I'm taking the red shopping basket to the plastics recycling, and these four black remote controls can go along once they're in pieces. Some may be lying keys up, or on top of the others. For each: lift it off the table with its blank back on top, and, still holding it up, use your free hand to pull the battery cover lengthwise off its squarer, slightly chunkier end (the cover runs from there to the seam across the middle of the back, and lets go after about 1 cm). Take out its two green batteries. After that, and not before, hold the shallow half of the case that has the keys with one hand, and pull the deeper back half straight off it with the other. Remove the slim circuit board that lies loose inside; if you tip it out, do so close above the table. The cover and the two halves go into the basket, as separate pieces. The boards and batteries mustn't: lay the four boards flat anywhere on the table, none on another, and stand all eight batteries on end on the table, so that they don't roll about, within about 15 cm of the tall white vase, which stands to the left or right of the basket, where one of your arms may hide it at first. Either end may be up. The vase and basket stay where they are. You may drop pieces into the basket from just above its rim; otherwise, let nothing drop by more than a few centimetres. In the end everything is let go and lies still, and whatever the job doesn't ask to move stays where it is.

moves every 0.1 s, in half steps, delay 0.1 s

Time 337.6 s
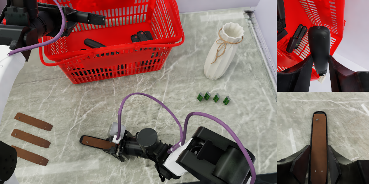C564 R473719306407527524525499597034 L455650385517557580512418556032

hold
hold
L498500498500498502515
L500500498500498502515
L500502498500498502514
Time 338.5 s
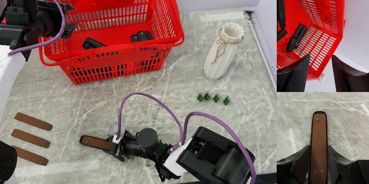C564 R473719306407527524525500597034 L455650385518557580512418556046

L496502472494500500500
L493502446488500501500
L493502421484502501500
L492498405480502501500
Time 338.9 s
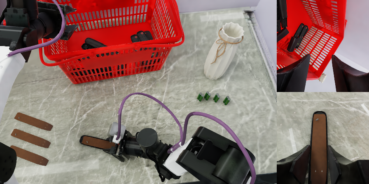C564 R473719306407527524525500597034 L455651383517559579512419558046

L492496399480502501500
L492504401478502501500
L492520401474502500500
L494528401472502500500
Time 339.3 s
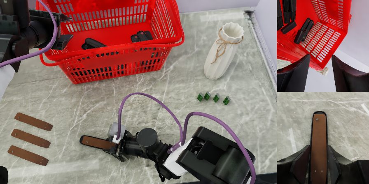C564 R473719306407527524525500597034 L454647371517563576513422562046

L494530401470502500500
L494528399470504500500
L495534376464504502500
L497546350458506504500
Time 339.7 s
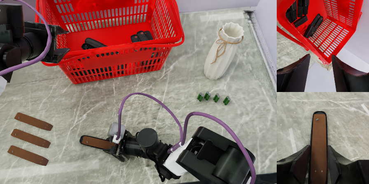C564 R473719306407527524525500597034 L452648360516570570513428568046

L502562330450506505500
L507574322446506505500
L514596333442506507500
L515618343437506510500
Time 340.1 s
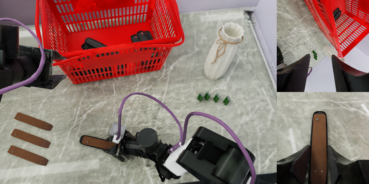C564 R473719306407527524525500597034 L452652339516580558516440579046

L520640365437504512500
L521652381437504514500
L522658401443502517500
L521656417447500519500
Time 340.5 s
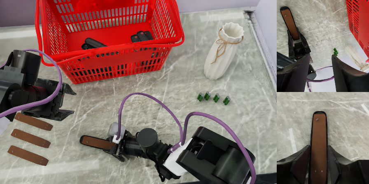C564 R473719306407527524525500597034 L457673319514594531522467592046

L524660437451498519500
L527664457455498519500
L528662470461498518500
L528654472467498516500
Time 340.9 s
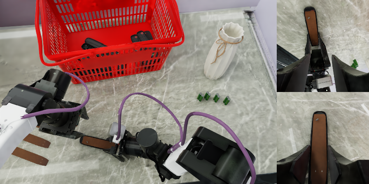C564 R473719306407527524525500597034 L462692312507599512525487596046

L527632476477498513500
L525616475485496509500
L519590479492496508500
L513572479494496506500
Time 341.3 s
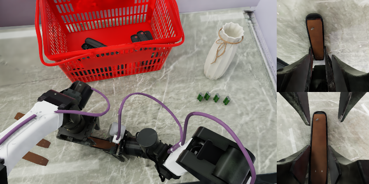C564 R473719306407527524525500597034 L468712310503600503526497596046

L503550480492496506500
L495536480492498506500
L487526475490498507500
L486524469487500509500
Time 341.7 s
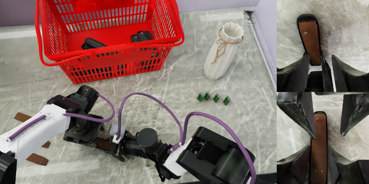C564 R473719306407527524525500597034 L470715312504600505525494597046

L484524465485500509500
L482524463483500509500
L484522465485500509500
L488516473488500507500
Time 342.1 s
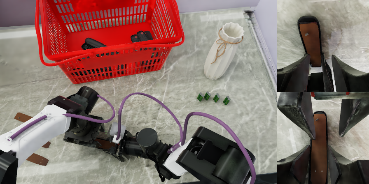C564 R473719306407527524525500597034 L469717311503600504525496597046

L491508481492500506500
L495502490
L496500496
hold
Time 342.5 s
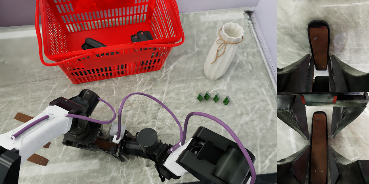C564 R473719306407527524525500597034 L468718308501600500525500597046

hold
hold
L502502502502500500488
L502506502502500500488
L502506500502500500491
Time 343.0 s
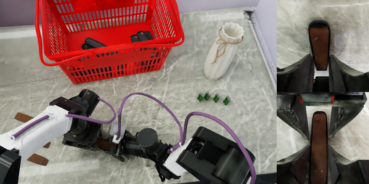C564 R473719306407527524525500597034 L468719308500600499525501597039

L502506500
L502504502
L504504504
L504504504
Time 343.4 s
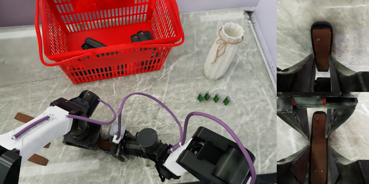C564 R473719306407527524525500597034 L468719307500600499525501597034

L504504506
L504502506
L504502506
L502504504
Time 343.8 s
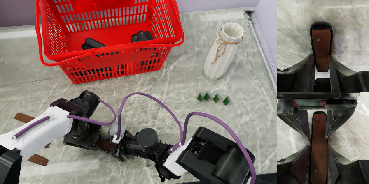C564 R473719306407527524525500597034 L468720307500600499525501597034

L500508502
L500508500
L500504500
hold
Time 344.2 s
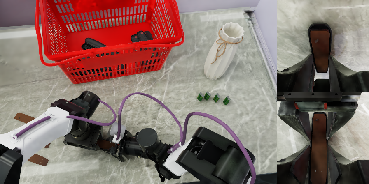C564 R473719306407527524525500597034 L468720308500600500525500597034

hold
L500502500498500500489
L500502500498500500489
L500502498498500500492
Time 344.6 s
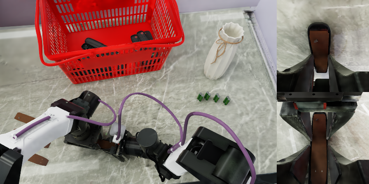C564 R473719306407527524525500597034 L468720308500600500525500597030

L498502498
hold
hold
L498502498498500500506
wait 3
R500498502500500500532
R500498502500500500532
R500498500500500500530
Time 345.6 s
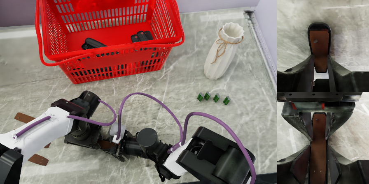C564 R473718306407527524525499597049 L468720308500600500525500597028

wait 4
L500496500
L498488498
L500482500
R500500500 L500476500
